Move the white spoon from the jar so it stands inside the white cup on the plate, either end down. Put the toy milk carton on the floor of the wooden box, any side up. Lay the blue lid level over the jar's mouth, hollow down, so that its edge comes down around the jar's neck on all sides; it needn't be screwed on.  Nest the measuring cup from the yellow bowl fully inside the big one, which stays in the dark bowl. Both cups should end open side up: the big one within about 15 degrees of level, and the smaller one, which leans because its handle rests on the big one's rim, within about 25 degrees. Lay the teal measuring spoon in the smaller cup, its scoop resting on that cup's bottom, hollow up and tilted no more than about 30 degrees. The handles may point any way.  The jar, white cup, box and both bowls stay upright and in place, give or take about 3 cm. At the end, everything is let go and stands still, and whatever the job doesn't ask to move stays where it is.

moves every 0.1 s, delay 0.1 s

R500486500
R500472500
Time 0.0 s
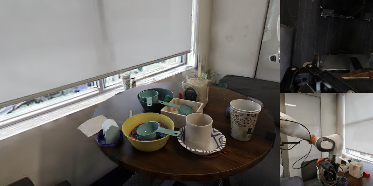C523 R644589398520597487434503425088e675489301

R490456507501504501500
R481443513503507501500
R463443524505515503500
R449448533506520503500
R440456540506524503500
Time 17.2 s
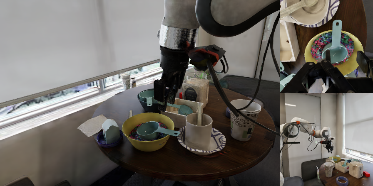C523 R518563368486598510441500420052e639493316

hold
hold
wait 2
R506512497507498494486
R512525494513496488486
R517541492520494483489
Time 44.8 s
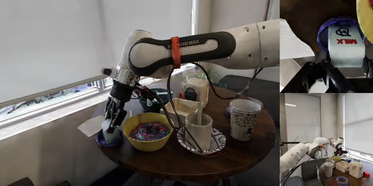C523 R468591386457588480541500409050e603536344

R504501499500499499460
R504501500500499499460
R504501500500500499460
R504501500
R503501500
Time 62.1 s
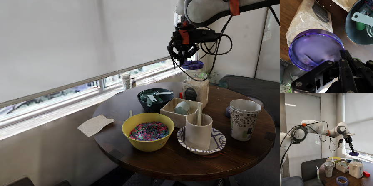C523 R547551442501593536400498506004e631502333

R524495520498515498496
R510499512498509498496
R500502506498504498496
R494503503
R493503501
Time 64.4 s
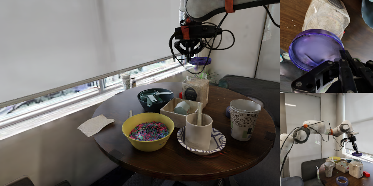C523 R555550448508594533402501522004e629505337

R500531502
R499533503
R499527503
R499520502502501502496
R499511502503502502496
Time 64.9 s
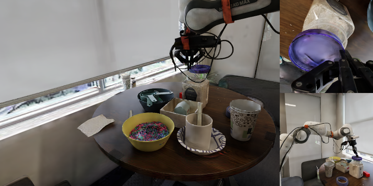C523 R555559449509595531402502521004e629505337

R499505501503502502496
R499501501503502502520
R500499501503502502520
R500499500503502502518
R500499500502502502509
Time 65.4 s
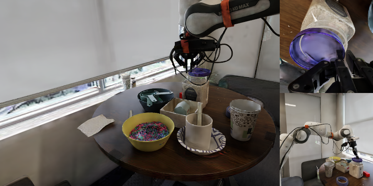C523 R555562449508594532402502521019e629505337

hold
hold
hold
hold
hold
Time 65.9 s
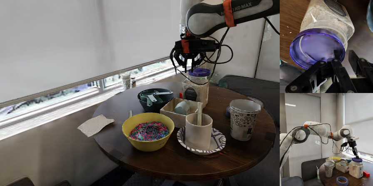C523 R555562449507594533403499522024e630504336

hold
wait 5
R501486501
R501473501498501501500
R505467500489504509540
R510467499479508516540
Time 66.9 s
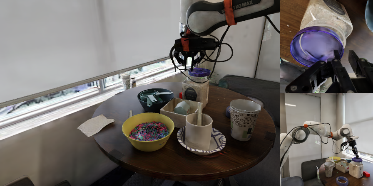C523 R555559449506594533403498523025e631504337

R513473501470510523540
R513479504466510526540
R509486506464510528540
R506491506464510529533
R504497506464509529524
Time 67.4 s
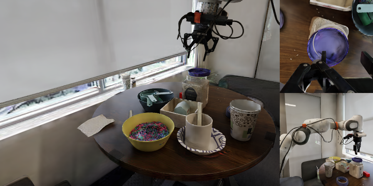C523 R562548447479598498412482544069e636507347

R504499505464510529514
R504503504464511529505
R505504502464512530500
R507508500463512530500
R509512498462512531500
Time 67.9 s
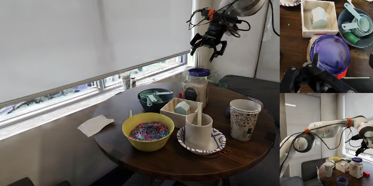C523 R566550449442574465429476567088e645515361

R511516496462513531500
R512518496462513531500
R512516495464512530500
R512514495466512528500
R510508496473510524500
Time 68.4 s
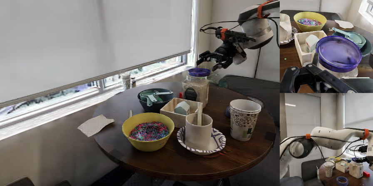C523 R571559449415528454450489586088e654518366

R509503497479508520500
R506496498488504514500
R504491499494502509500
R503489501498501507500
R502488502499500506500
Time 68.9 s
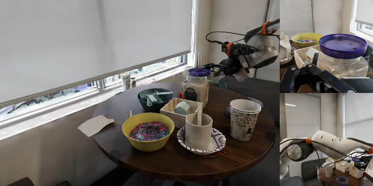C523 R573564448409504458458502591088e658519367

R503488502500500505500
R504489502500500505500
R504491502500500504500
R504494502
R502497502
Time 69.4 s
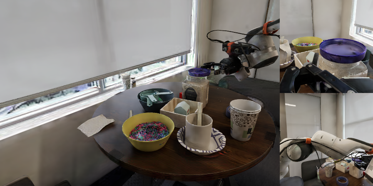C523 R573562448409501458458501591088e658519367

hold
hold
R498501501
R499501501
R499502501
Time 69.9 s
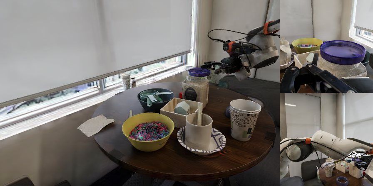C523 R574561448409499458458500591088e659519367

R499502501
R499502501
R499502501
R499502501
hold
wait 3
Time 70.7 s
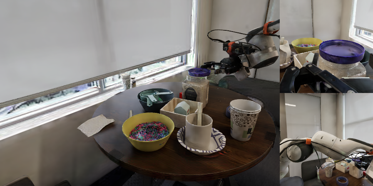C523 R573561449409499458458500591088e659520368

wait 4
R497501498
R492500496
R488500495
R485500494
R486500495
R488501497
R490500499500503499500
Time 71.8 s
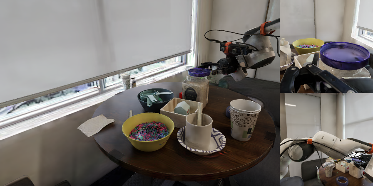C523 R569561446410500456456500590088e657520368

R492500499500504499500
R492500499499504500500
R492499498499503500500
R494499498499503500500
R496499499500504500500
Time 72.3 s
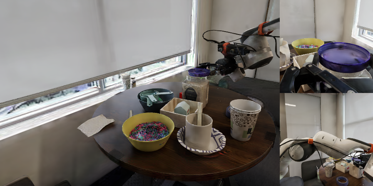C523 R567561446410500456456500590088e656520368

R497499500500504500500
R497499500499504500500
R498499500500504500500
R498498498
R500497498
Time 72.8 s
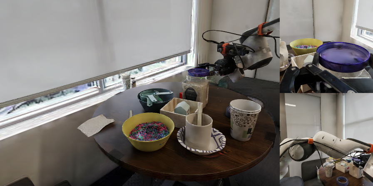C523 R566562446409500458458500591088e656519367

R501497498
R501498499
hold
hold
hold
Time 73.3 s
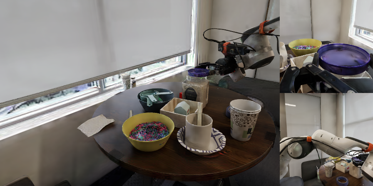C523 R566561445409500459459500591088e656517365

hold
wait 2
R500500501499499500488
R500500501499499500488
R500500501499499500490
R500501501499499500490
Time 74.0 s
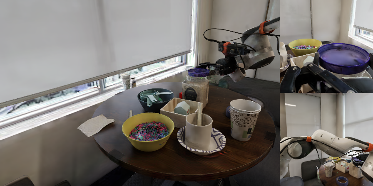C523 R566561445409500459459500591086e656517365

R500501501499499500490
hold
hold
hold
hold
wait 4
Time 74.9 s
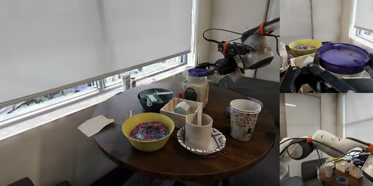C523 R566561446409500459459500591086e656518366

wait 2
R500491499504500501490
R500482499507500502490
R500477499521500508490
R499474497534499514490
R499472495551499521490
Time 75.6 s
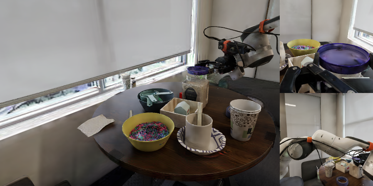C523 R566558447409500459459490591086e656518366

R499471493564498526490
R499472492573498530490
R499475492575498530490
R500482493557498522490
R500486494559498523490
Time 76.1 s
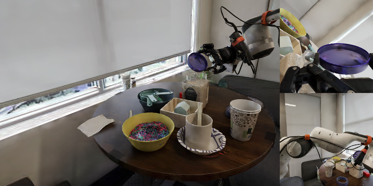C523 R565549446409502458473420553086e656515364

R499489495562498524490
R499492495552498520490
R498495495555498521490
R498497496542499516490
R498499497550498519490
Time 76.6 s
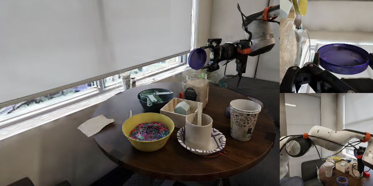C523 R565547445410505457498400492086e657514363

R498499498539499514490
R498503498548498518490
R498503498539499514490
R497507498548498518490
R497506498539499514490
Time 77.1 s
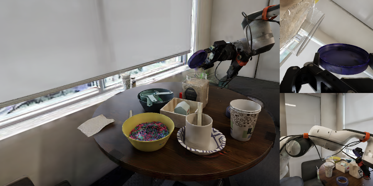C523 R564548445410507457520419445086e657514363

R497512497545498518490
R497517497551497521490
R497520497552496522490
R498521497549496520490
R498517498539497516490
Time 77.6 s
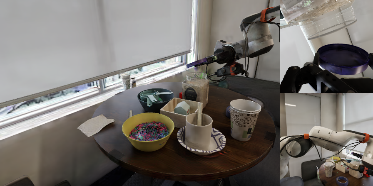C523 R564553444410510457538467414086e657515363

R498513498532498513490
R498508498521500508490
R498504498514501504490
R498502498509501502490
R499501498507501501490
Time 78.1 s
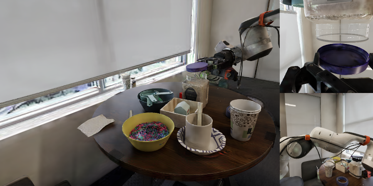C523 R564556444410510457543496410086e657515364

R499501498506501501490
R499501498506501500490
R499501497504501500490
R500500497503501500490
R501499497
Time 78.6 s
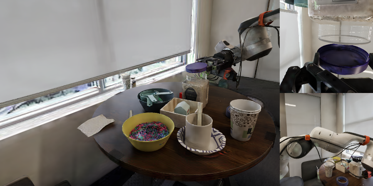C523 R563557445410511458542501409086e657515364

R501498497
R501498498
hold
hold
hold
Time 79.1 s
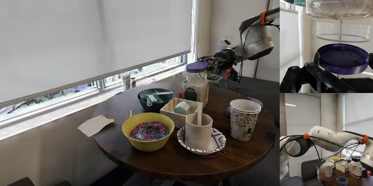C523 R563556444410512459542502409086e657514363

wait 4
R502506504498500504490
R504511506496500508490
R505515508494500512490
R506517510493500515490
R505514508494499514490
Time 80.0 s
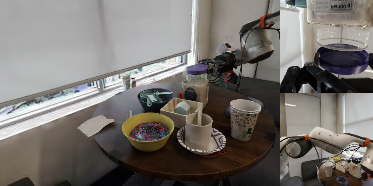C523 R564560445409507460540502409086e658515364

R504509506495498511490
R502504503497498508490
R501503503498498505490
R500502503499498504490
R501502503499498503490
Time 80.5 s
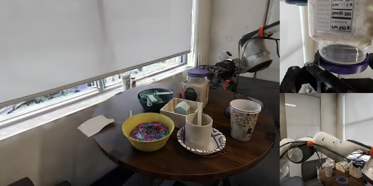C523 R565564446408498460540501408086e659519368

R501502503500498503514
R501502503500498503500
R501502503499498503500
R501501503499498503500
R501499503499498503500
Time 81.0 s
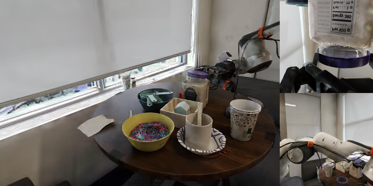C523 R565565446409497460540501408088e659520368

R501498503
R500497502
R500497501
R500497500
hold
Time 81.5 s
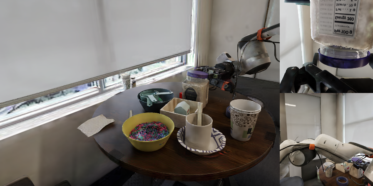C523 R566565446409495458542502409088e659523370

R499500499500501496500
R498501499500501493500
R497501498500501493500
R495501496500500493500
R493502495500500494500
R492503495500501494500
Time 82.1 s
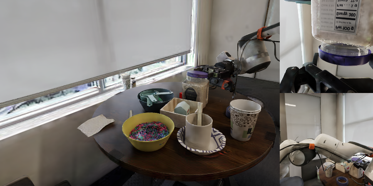C523 R565564447409495458542502409088e659522370

R494504496500501494500
R496504497500501494500
R497504498500502494500
R498504498500502494500
R497504498500502494500
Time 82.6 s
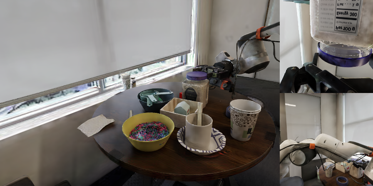C523 R564563446410495457543502410088e658522370

R498503497500501495500
R499503497500501496500
R500502497
R500502498
R501501498
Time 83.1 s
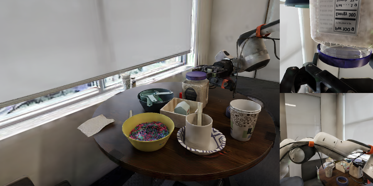C523 R563564446409500459541500409088e658520368

R500501499
hold
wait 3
R508499505
R516499509
R528496514
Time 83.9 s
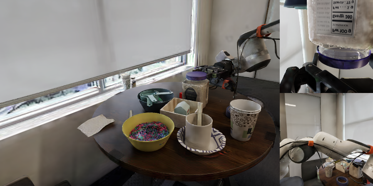C523 R564565446409500459541499409088e658520368

R538492518
R539489517
R536489515500497502500
R523493510499497502500
R511497505499496502500
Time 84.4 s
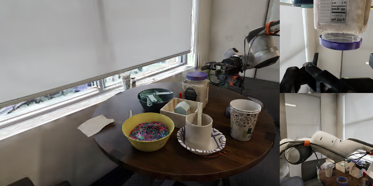C523 R576562451408502462538500408088e662520368

R504500502499496502500
R501501501499496502500
R501501501499496502500
R501500501499496502500
R501500502499497501500
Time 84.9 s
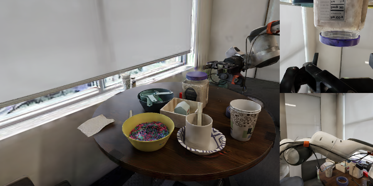C523 R578562451408501461539500408088e663521369

R501500502
R500499502
R500498501
R500497500
R501498499
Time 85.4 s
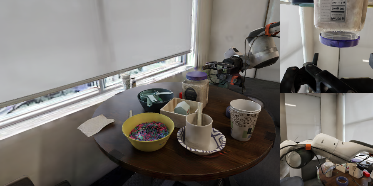C523 R577562452409500458542500409088e662524371

hold
hold
hold
hold
hold
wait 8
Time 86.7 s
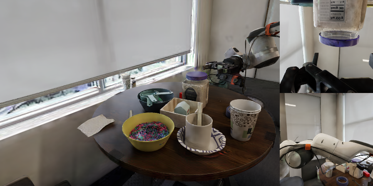C523 R578562452409500458542499409088e663523371

done
